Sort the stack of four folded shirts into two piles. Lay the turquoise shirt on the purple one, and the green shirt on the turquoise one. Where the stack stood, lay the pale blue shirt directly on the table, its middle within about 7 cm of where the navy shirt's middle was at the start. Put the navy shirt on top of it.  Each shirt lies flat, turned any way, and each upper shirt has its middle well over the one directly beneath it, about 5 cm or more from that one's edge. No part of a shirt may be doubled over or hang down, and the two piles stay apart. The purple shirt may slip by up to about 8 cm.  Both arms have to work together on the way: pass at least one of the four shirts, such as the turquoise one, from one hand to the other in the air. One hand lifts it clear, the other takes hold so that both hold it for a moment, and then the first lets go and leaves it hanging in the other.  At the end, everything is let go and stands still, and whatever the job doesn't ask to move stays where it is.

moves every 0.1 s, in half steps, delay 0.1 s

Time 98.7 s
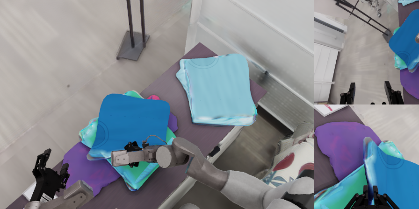C564 R464771333434572524493463593010e581733285 L431699306501542591553577464058e430687165

R493402565537500502491
R493404567537500502491
R494404573534498503491
R494408576534498503491
R494406579534500503491
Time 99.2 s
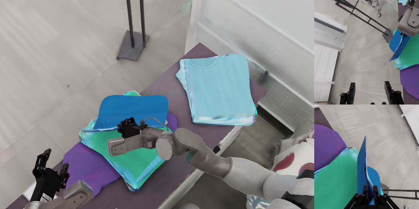C564 R462746350432559544494436577010e581730296 L431699306501542591553577464058e430687165

R494406576530500502491
R492402574529498503491
R494400576529500503491
R497404578528502500491
R495402577527500502491e488466558
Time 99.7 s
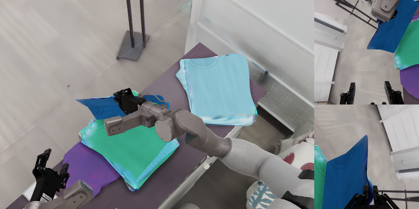C564 R461723368431544557496419558010e578725309 L431699306501542591553577464058e430687165

R497402576527500502491
R497402576526502501491
R498440546514502502491
R501478517
hold
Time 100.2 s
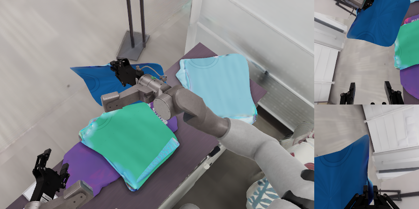C564 R459703383431533564497410543010e575718319 L431699306501542591553577464058e430687165

hold
hold
hold
hold
hold
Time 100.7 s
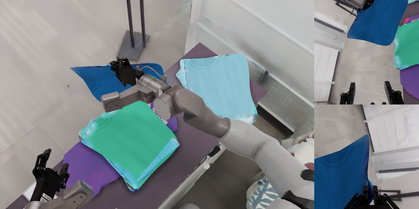C564 R460704383431533564497410543010e575718319 L431699306501542591553577464058e430687165

R527500517501504498491
R551502532501508498491
R563502540500510500491
R562504539500510500491
R563504540500512500491
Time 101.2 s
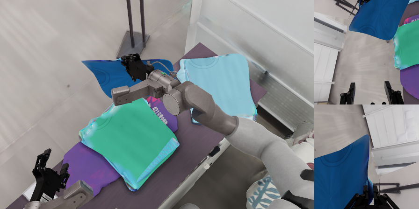C564 R469704390435533568499410543010e581718319 L431699306501542591553577464058e430687165

R563504537500510500491
R563504537500510500491
R563504540500512500491
R563504540500510500491
R564504538500510500491
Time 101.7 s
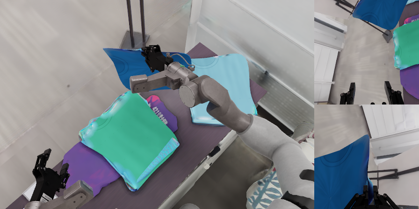C564 R485705400441533574504410543010e590717318 L431699306501542591553577464058e430687165

R564504538501512498491
R561504536501512498491
R562504539500510500491
R563504540500510500491
R566504540498512499491
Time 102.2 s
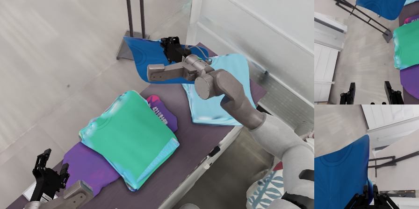C564 R501705409448532579507409542010e597716316 L431699306501542591553577464058e430687165

R564506538498512499491
R563504540500510500491
R563506540500510500491
R566506540500512500491
R564506538500512500491
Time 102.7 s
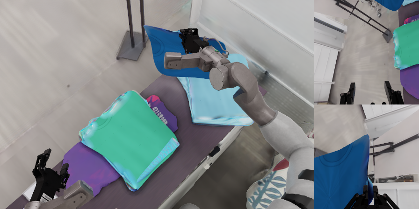C564 R517706420456532584511409541010e602715314 L431699306501542591553577464058e430687165

R564504538498512499491
R563504540498512499491
R563504540500510500491
R562504539500510500491
R564504538500512500491
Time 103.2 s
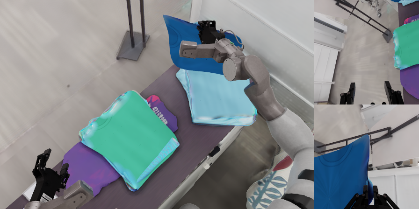C564 R533707430465533588515410540010e605714313 L431699306501542591553577464058e430687165

R564504538500512500491
R564504538500512500491
R563504540500510500491
R563504540500510500491e514484509
R566502540500512500491e512484510
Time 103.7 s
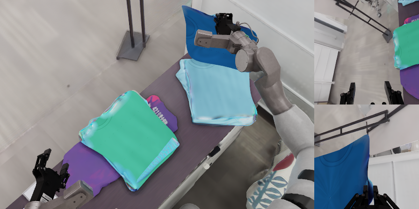C564 R548708439473532591519410538010e607712314 L431699306501542591553577464058e430687165

R564502538500512497491
R563504540498512499491
R563500540500510500491
R563498540502510501491
R563498540502512501491
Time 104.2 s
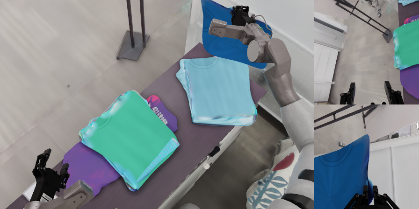C564 R565709449482533593522409536010e608709316 L431699306501542591553577464058e430687165

R562500539500512500491
R562498539500512500491
R563498540500512500491
R562500539500510500491
R561508536500512500491
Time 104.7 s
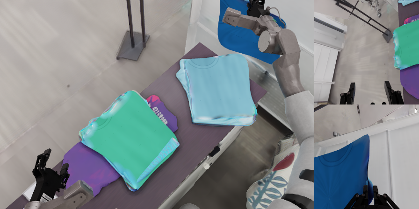C564 R581710459492533594526409534010e608706320 L431699306501542591553577464058e430687165

R564516533500514500491
R558518530500514500491
R515524497500508500491
R471530466
R455540451499500502491
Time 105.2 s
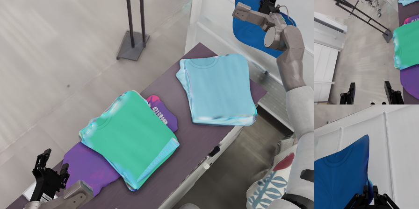C564 R592714463501532595529409531010e606705322 L431699306501542591553577464058e430687165

R454540449
R453534450496500502491
R451534449
R450534450496498505491
R449538449493498505491
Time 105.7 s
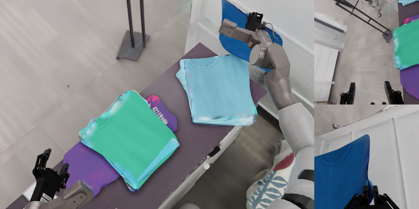C564 R580722451501534594531410532010e606713313 L431699306501542591553577464058e430687165

R451536449493500505491
R450536450493500505491
R449540449493498505491
R450538450493498505491
R453540450493498505491
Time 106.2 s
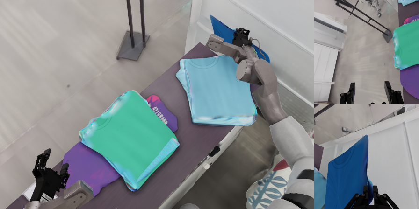C564 R569731439499539592535414537010e604719306 L431699306501542591553577464059e430687165

R450540450492498506491
R451542449492500506491
R450540450492500506491
R452542452492498506491
R453540453494498508491
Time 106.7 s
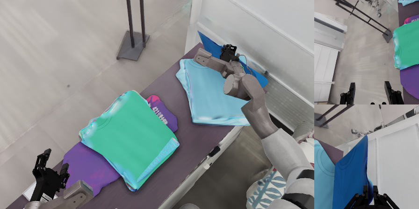C564 R558740427497544590540418542010e601724299 L431699306501542591553577464059e430687165

R455544451491500508491
R453548450491500508491e486514476
R455548451491500508491
R456554453488498508491
R458554454488498511491
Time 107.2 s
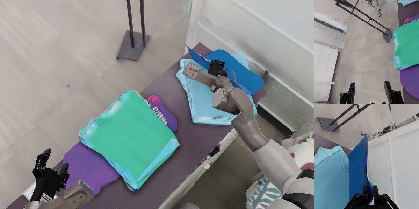C564 R547750416494550587545424547010e597727293 L431699306501542591553577464059e430687165

R459554455489500509491
R461560459487500510491
R466566463485500511491
R469564469487500513491
R472568474487498513491
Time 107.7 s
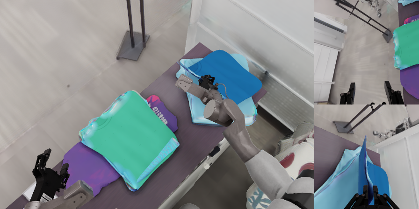C564 R539764407489557581552434554010e591731287 L431699306501542591553577464059e430687165

R480572480487500513491
R486572483485502511491
R489568485487500510491
R494558492491500508491
R497550495492502506491
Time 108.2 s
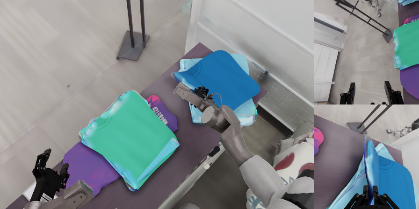C564 R534781403482564575557445561010e587732284 L431699306501542591553577464059e430687165

R494540495492500506491
R494532495495500506491
R495524496
R495520496496500502491
R495516496495500503491
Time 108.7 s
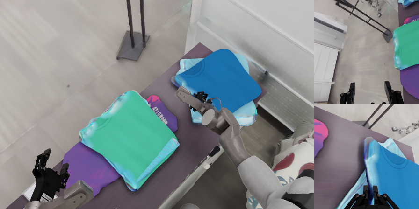C564 R534790402480566572559450563010e585732284 L431699306501542591553577464059e430687165

R496514499
R496514499
R497514497497500503491
R495514496
R495510496
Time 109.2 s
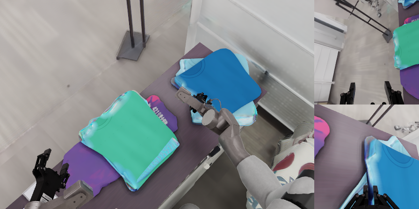C564 R534793402479567571560452564010e584732284 L431699306501542591553577464059e430687165

R494506498
R494504498
R494502498
R494500498
R494500498
R497502497
R497502497
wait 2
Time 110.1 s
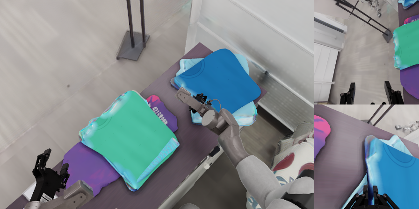C564 R534794402479568570561453564010e584733284 L431699306501542591553577464059e430687165

hold
R498498499499500502514
R497498497499500502513
R492484491500500500522
R487474484500500500514
R484452482501500498510
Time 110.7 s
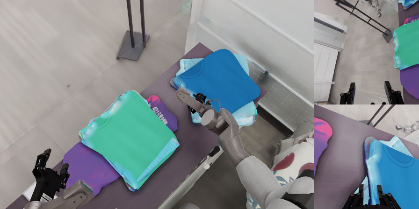C564 R532792401478568570561454564029e584733284 L431699306501542591553577464059e430687165

R487436484
R485412487
R487398487
R489390488
R489392491
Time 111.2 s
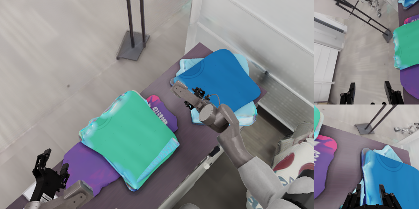C564 R529772396479569570561454564036e586732282 L431699306501542591553577464059e430687165

R494436495
R497476503
hold
hold
hold
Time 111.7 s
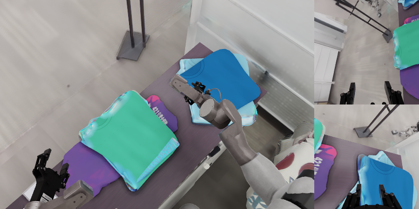C564 R527761395478568570561453564036e588732285 L431699306501542591553577464059e430687165

hold
hold
hold
hold
hold
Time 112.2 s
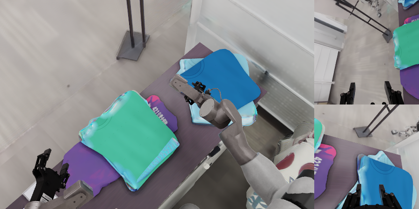C564 R527761395479568570561453564036e588732285 L431699306501542591553577464059e430687165

hold
hold
hold
hold
hold
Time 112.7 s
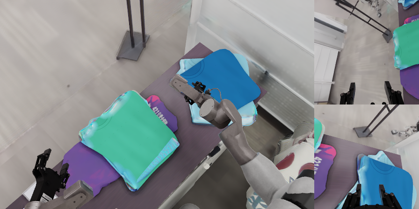C564 R527761395479568570561453564036e588732285 L431699306501542591553577464059e430687165

done
